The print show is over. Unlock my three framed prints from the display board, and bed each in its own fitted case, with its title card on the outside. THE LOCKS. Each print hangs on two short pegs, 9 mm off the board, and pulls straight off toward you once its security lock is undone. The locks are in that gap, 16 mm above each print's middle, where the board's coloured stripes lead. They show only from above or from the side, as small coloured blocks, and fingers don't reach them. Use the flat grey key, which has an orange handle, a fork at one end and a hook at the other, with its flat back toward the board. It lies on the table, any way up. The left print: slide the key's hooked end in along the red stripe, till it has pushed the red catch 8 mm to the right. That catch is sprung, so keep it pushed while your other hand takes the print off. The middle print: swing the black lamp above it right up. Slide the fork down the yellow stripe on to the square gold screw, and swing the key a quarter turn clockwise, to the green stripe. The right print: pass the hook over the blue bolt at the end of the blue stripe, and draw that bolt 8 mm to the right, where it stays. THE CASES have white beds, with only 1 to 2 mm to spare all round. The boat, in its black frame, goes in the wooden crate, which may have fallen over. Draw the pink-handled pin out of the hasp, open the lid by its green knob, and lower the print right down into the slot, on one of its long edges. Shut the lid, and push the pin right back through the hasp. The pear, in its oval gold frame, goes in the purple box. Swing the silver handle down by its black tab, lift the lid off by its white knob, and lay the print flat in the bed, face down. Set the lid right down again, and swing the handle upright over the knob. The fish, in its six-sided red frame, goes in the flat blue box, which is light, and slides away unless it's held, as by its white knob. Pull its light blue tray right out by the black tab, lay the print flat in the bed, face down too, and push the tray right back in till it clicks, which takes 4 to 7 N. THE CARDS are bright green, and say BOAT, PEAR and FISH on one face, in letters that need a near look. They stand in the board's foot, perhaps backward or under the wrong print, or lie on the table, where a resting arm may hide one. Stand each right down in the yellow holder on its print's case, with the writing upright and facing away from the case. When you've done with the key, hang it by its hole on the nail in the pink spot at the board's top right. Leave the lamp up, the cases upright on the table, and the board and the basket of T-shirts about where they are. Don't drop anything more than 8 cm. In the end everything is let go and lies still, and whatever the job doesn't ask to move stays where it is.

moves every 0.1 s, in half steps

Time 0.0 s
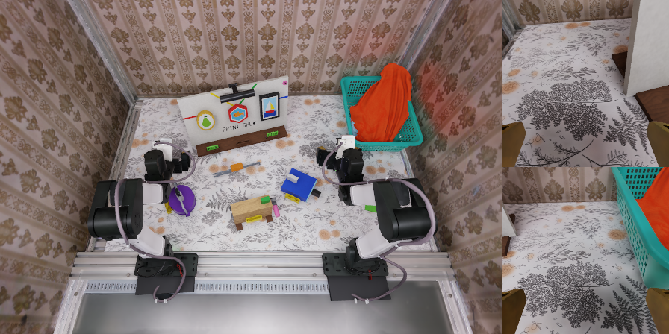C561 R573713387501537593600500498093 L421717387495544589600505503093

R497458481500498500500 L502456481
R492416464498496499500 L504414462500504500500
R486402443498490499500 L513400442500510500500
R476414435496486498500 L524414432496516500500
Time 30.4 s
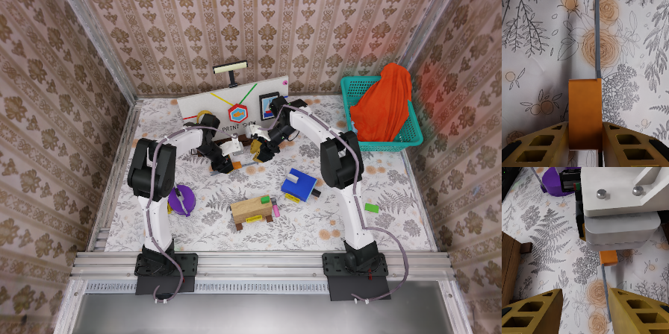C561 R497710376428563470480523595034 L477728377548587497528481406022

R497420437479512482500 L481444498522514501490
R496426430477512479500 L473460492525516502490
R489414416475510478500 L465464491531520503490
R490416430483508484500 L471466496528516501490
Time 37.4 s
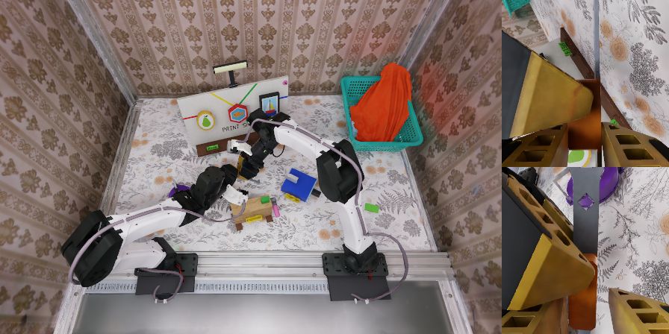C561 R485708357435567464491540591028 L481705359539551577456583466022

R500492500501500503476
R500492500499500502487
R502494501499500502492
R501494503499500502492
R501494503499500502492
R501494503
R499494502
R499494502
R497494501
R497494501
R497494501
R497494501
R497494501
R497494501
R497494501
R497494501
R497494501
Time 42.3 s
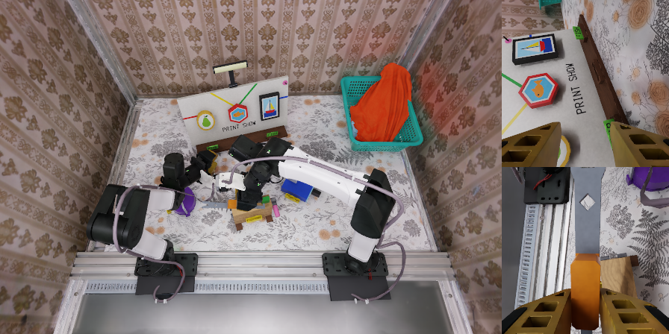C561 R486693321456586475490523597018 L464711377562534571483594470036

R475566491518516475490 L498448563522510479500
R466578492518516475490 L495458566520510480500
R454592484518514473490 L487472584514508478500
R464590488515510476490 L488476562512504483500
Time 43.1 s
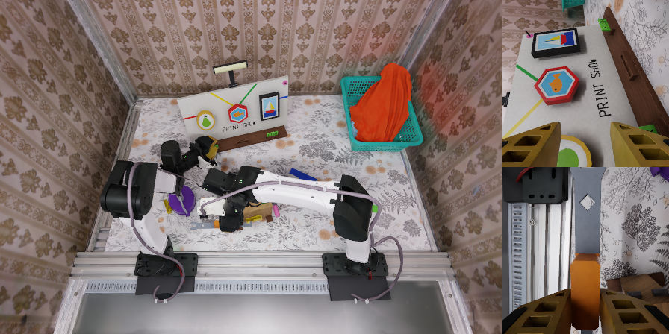C561 R475708310468593482494517598018 L464708389569521569491597479036

R449582501517510486490 L494482508504498495500
R442574507520510489490 L492486508
R433584503521510487490 L493490506
R449580501519508487490 L496494505
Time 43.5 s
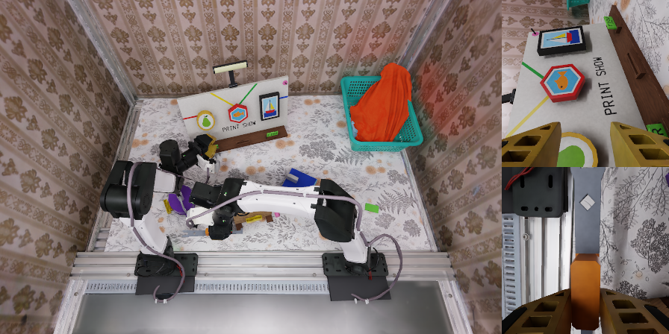C561 R467714307471594485494514599018 L463706390569519570493598480036

R472570509516510488490 L499496502
R488554523515510491490
R490546528514510493490
R493550525514510493490
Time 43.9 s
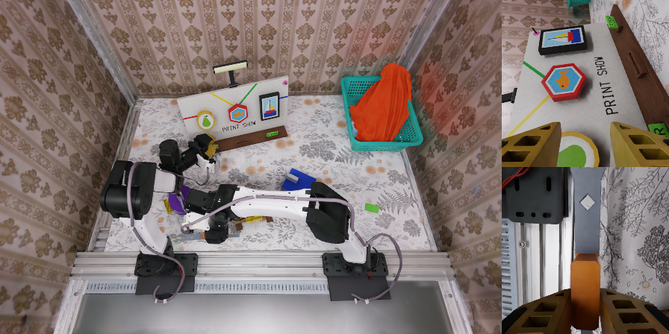C561 R465717306471595487495512599018 L463706390569519570493598480036

R496554524512510492490
R496556524513508490490
R501562522511508490490
R504566521510508487490
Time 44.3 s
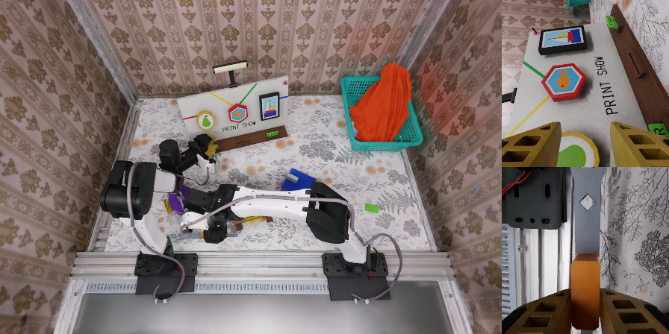C561 R464716306469594488495511599018 L463706390569519570493598480036

R504582519510508487490
R508594521511508485490
R509596519511508485490
R509594519511508485490
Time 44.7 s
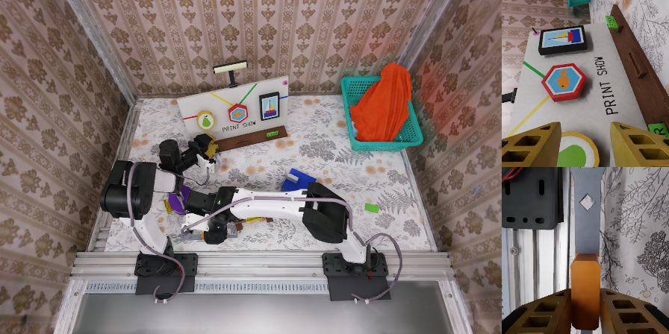C561 R464721306470595488495512599018 L463706390569519570493598480036

R506586520510508487490
R506582520510508487490
R509582519510508487490
R511582520510508487490
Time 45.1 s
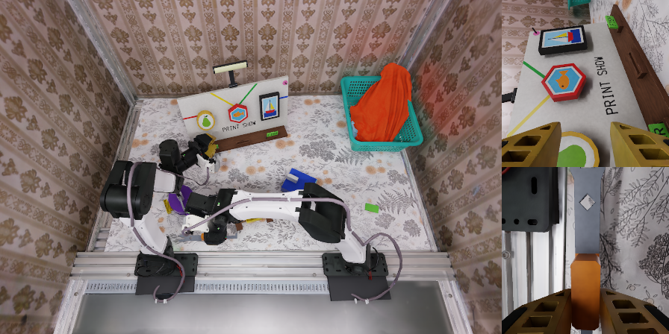C561 R463724306469594488495511599018 L463706390569519570493598480036

R512582518510508487490
R512582518510508487490
R512578518510508487490
R513572519511508485490
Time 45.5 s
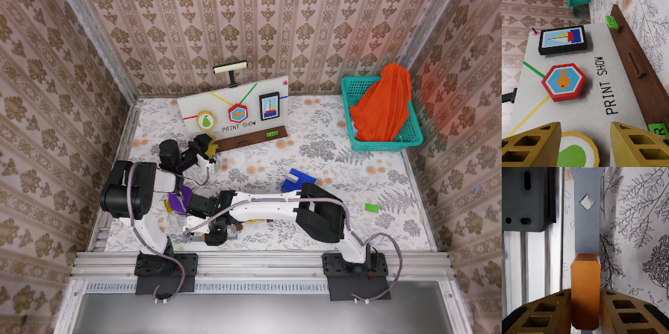C561 R463726307469594488495511599018 L463706390569519570493598480036

R513568519511508485490
R513566519511508485490
R513564519509508484490
R514564517509508484490
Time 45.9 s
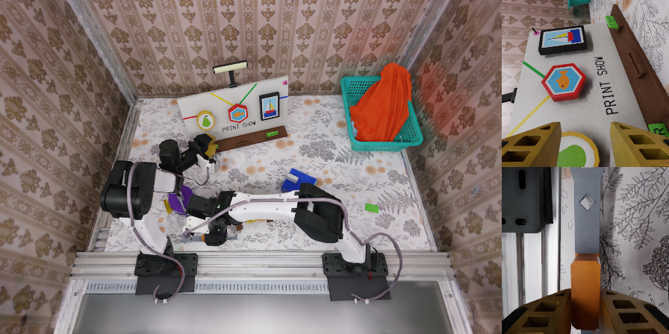C561 R463729307470595489496511599018 L463706390569519570493598480036

R515556515508506486490
R512536512509506491490
R505512509505502498490
R498498505
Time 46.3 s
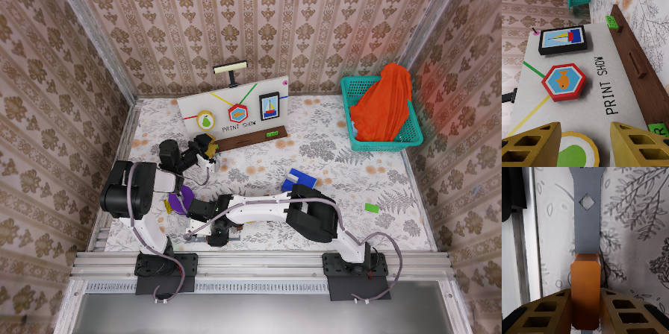C561 R465735308475596491499509600018 L463706390569519570493598480036

R498500504
hold
hold
hold
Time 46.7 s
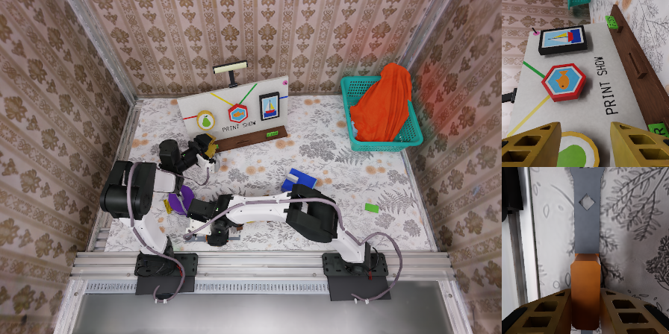C561 R465735309475597492500508600018 L463706390569519570493598480036

R498498499500498500521 L487494485485494500518
R498496499499498502521 L473486468471486500518
R501496498500498500515 L460480456459480499510
R503496497 L453498448448476499500
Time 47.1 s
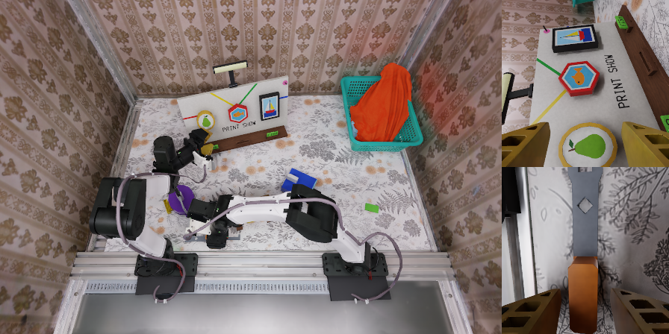C561 R464735309474596493500507600037 L461696387566522572494597477054

R509464500 L455534449437476498500
R513434499 L459556454435478498500
R517404501 L462552457440478497500
R514400502 L470540469455482498500
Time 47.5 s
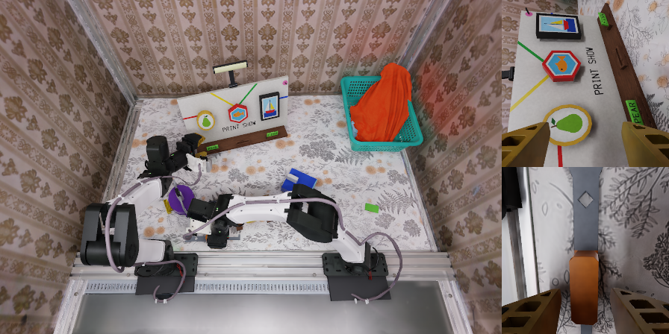C561 R465733309476597493500507600037 L456697380560538571497589455054

R508408501 L466528463453480497500
R507428499 L460522456450478495500
R510450498 L453518448443474495500
R510456498 L452518441441472496500
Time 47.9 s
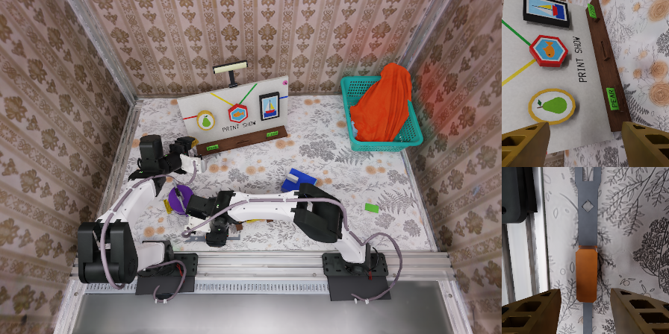C561 R465728309475596493500507600037 L450696375554550568502580440054

R505456498 L454530436437472494500
R504454500 L455536430433472492500
R503458499 L454540427432472492500
R505468498 L454536425432472490500
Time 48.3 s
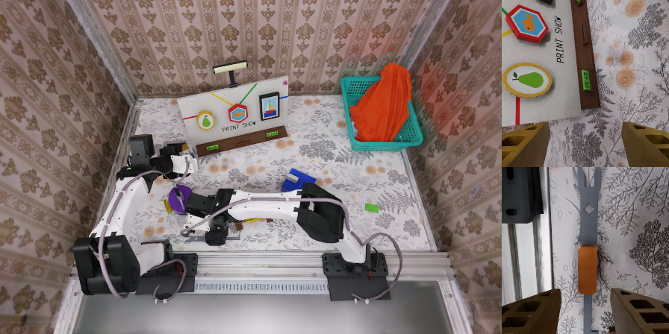C561 R465724309474596493498506600037 L443696367547565560512563423054

R507482499 L457534424434474491500
R507498499 L459534420435474489500
R504506500 L461536419436476487500
R500506500 L462538418434476486500
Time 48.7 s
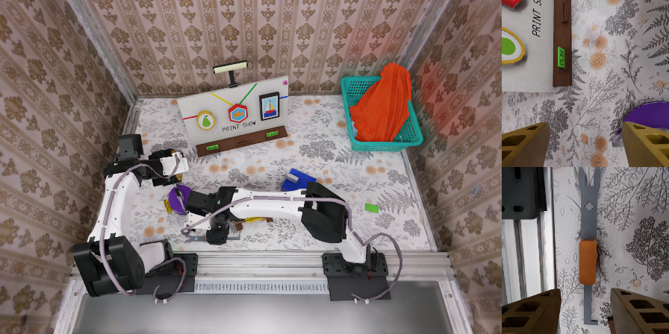C561 R466722309474596493498506600037 L435697359542576549524543413054

R496506498 L465544417433476483500
R496506498 L467548417433478483500
R497504497 L482542433447486485500
R497506497 L485538436452488485500
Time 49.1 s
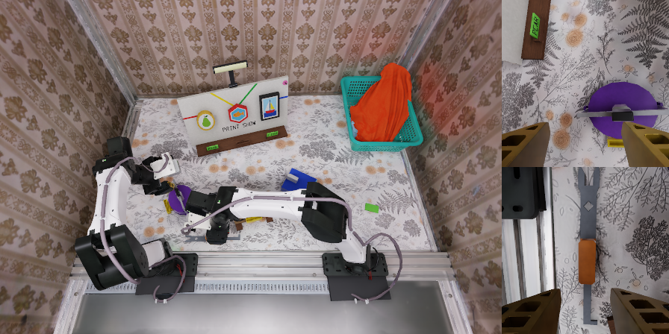C561 R466722309474596493498506600037 L429700351541584536536521409054

R497506497 L488532442457490488500
R499506497 L485532445460490487500
R499506497 L491528452464494488500
R501506498 L503530464472498490500
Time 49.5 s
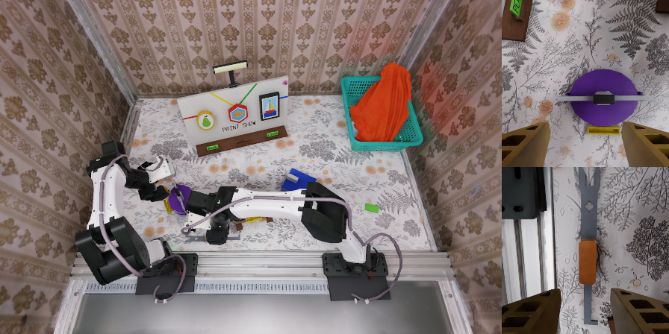C561 R466722309474596493498507600037 L426703346542586528542509410054

R501506498 L511528474478500490500
R501506498 L517530481482500492500
R501506498 L519534482482500492500
R501506498 L521540483482500492500
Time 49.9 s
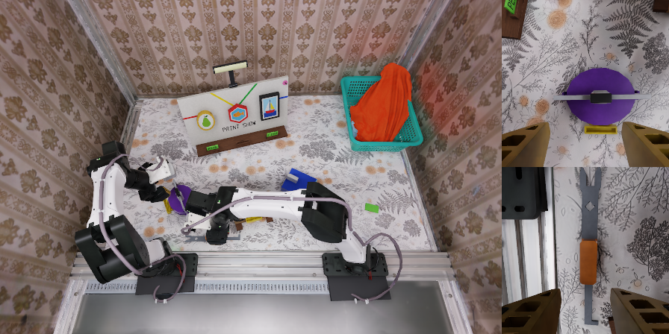C561 R466722309474596493498507600037 L426704346542587527542508409054

R500506500 L522542486482498492500
R500506500 L516540488484498493500
R500504500 L514534489485498494500
R500504500 L510532487485498494500
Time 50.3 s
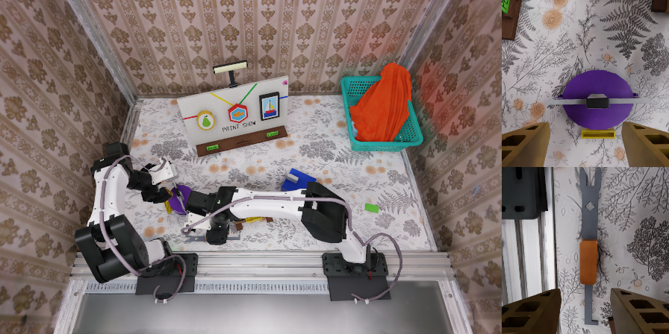C561 R466722309474596493498507600037 L427705346542587526541507409054

R500504500 L510530487485498494500
R500504500 L510528487485498494500
R500504500 L511528485485498494500
L511528485484498493500
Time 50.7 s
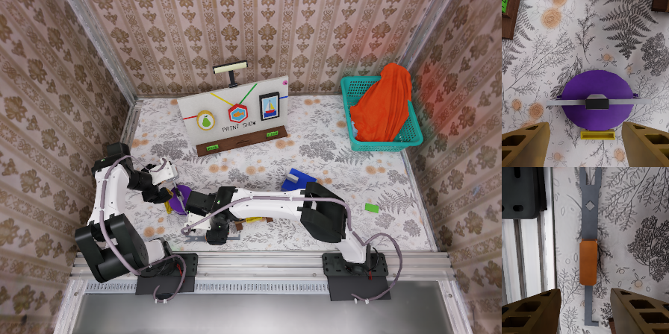C561 R466722309475596493498507600037 L428707345543587524541505409054

L510522487485498494500
L505512493492498494500
L504504495
L503502497
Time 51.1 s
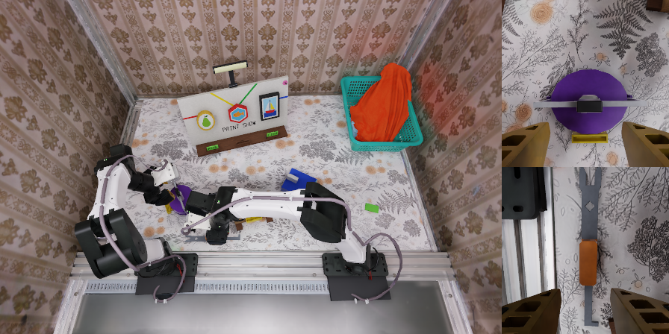C561 R466722309475596493498507600037 L429709344544587521542500409054

L503500497
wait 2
L508510501
L514520504
L516526507
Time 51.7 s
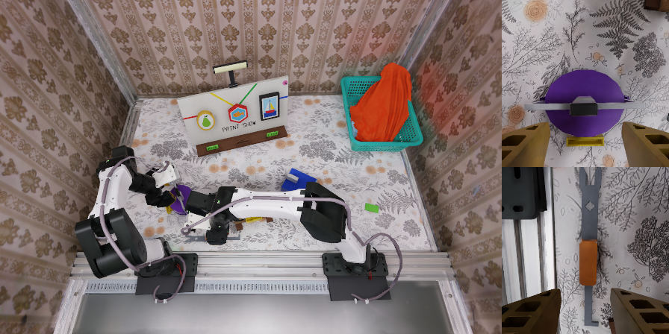C561 R466722309475596493498507600037 L430711343545587519542498409054

L512516512
L509512515
L507510514506498501500
L510514513
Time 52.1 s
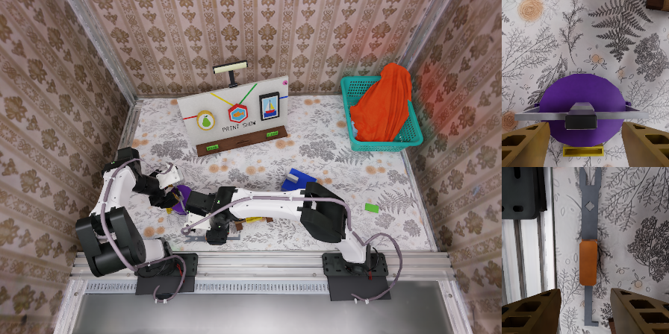C561 R466722309475596493498507600037 L431714344545587519542497409054

L510514513
L509512515
L507512514
L503506512
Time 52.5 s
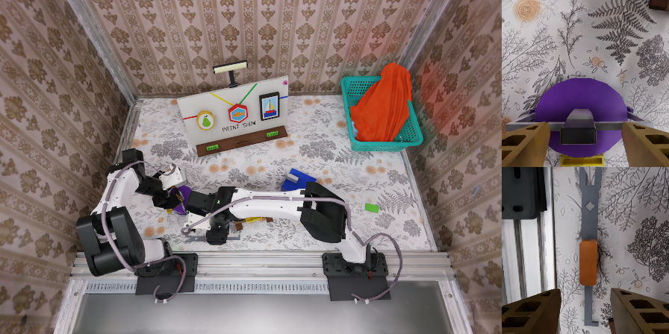C561 R466722309475596493498507600037 L433717344545587519543498410054

L501502512
L500500511
L500500509
L501500507
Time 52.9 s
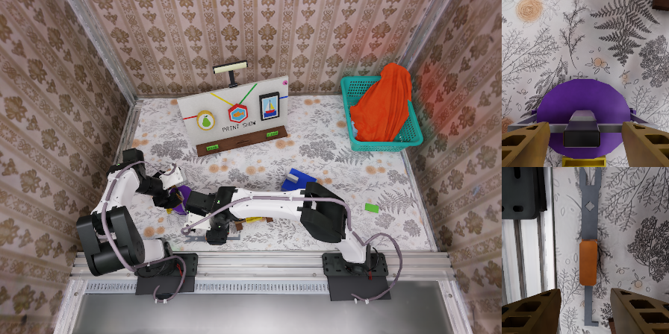C561 R466722309475596493498507600037 L433717345545587520543498410054

L499500506
L500500504
hold
hold
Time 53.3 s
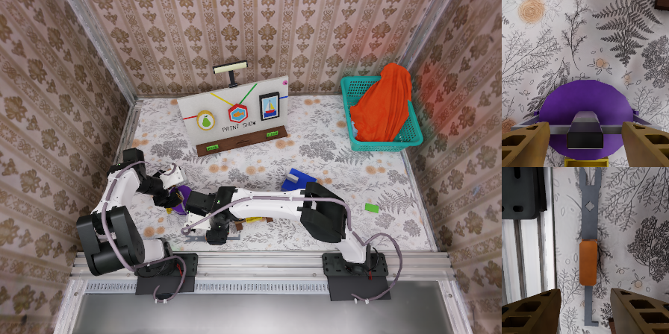C561 R466722309475596493498507600037 L433717346545587521543499410054

hold
hold
hold
L500500500500500500460
L500500500500500500460
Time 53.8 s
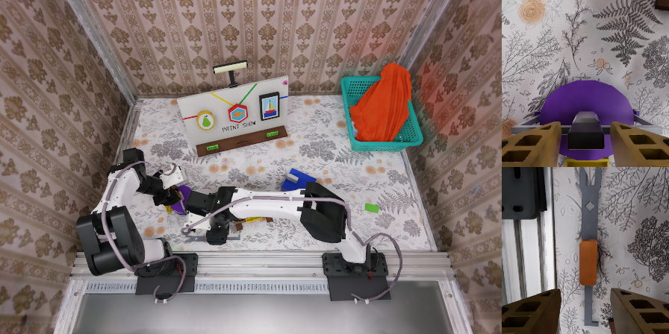C561 R466722309475596493498507600037 L433717346545587521543500410030

L500498500500500500477
L500498500500500500490
L500500500500500500490
L500498500500500500490
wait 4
L500476500
L500454500
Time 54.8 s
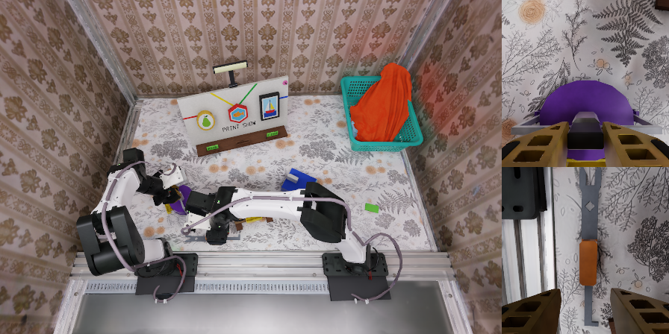C561 R466722309475596493498507600037 L433717345545587520543499410024

L500432500
L500414504
L507434505501486503490
L513462499498472504490
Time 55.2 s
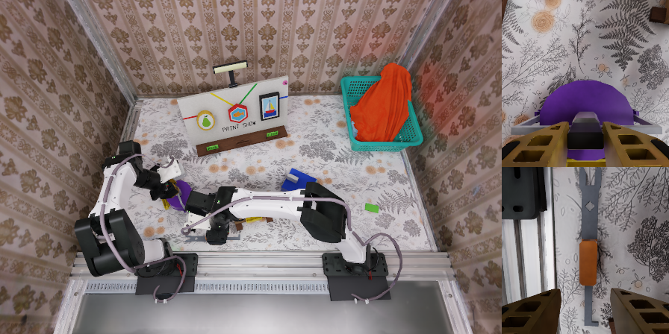C561 R466722309475596493498507600037 L433709347544587521545499411024

L517482497497458503490
L513490501497450501490
L507492514504446500490
L504486530511444500490
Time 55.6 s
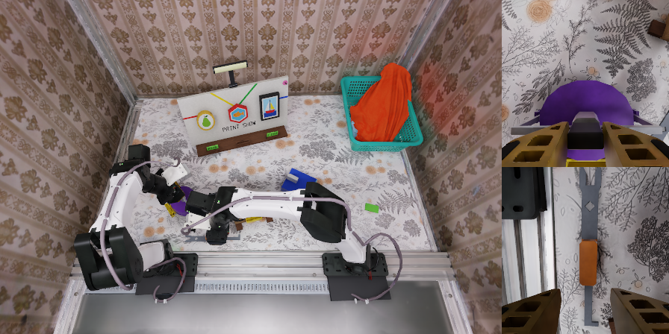C561 R466722309475596493498507600037 L437710343539589522561493421024

L499482537515456500490
L496484538517466501490
L492490538519474502490
L494494534519478502490
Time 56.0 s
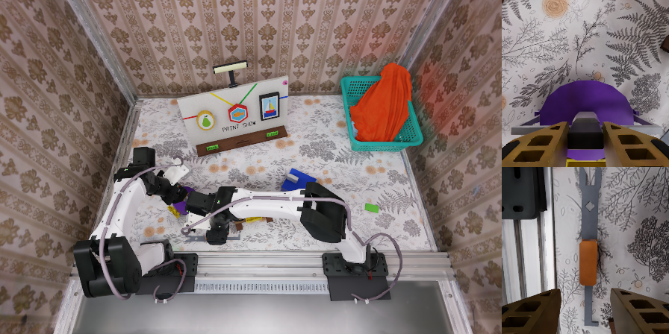C561 R466722309475596493498507600037 L438712344535590527573492432024

L495490535521482503490
L495482535521486503490
L493476536523492503490
L492474534523494503490
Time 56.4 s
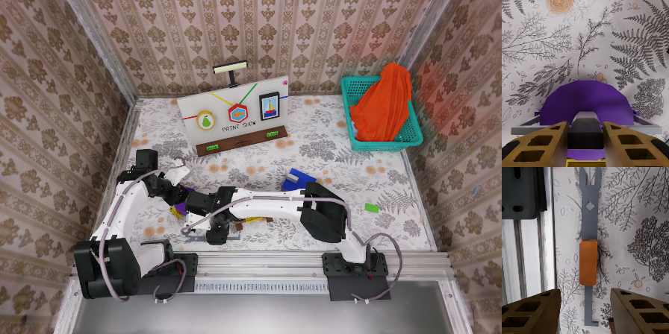C561 R466722309475596493498507600037 L438714345534590529576492436024

L493474532523496503490
L493474530521496503490
L493474530521496503490
L494478528519498502490
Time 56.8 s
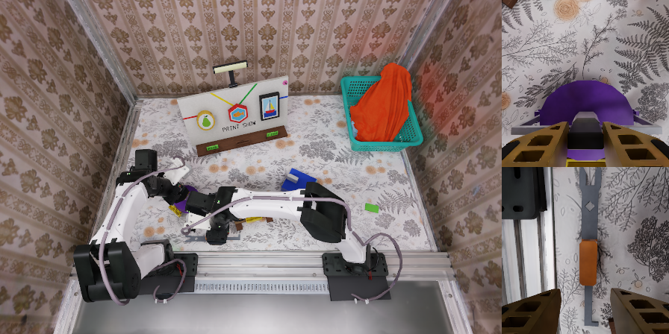C561 R466722309475596493498507600037 L438712346533588534577496436024

L495484522513498501490
L496490514506500501490
L497494507
L498496505
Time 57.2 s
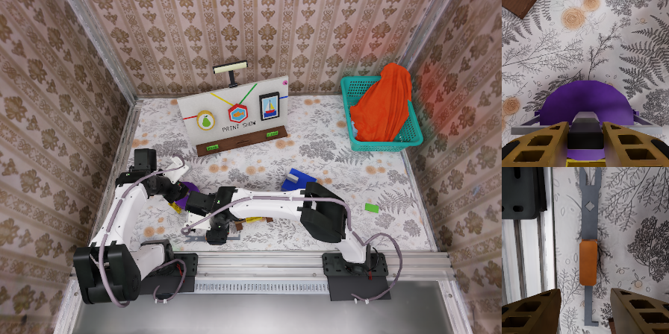C561 R466722309475596493498507600037 L438711348533587537577498436024

L498496504
L498496504
L498496504
L500496504
L498496504
L498496504
L498496504
L501500503
L501502498
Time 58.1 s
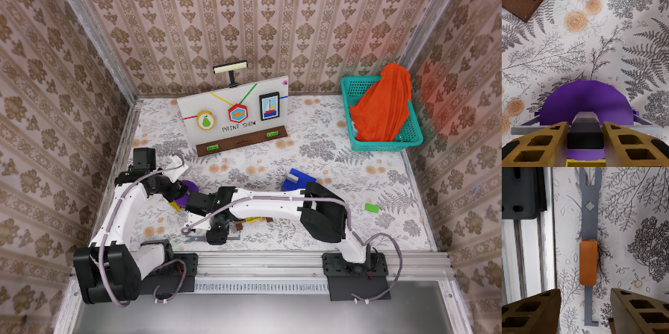C561 R466722309475596493498507600037 L437710349532587538577499436024

L501504498
hold
hold
hold
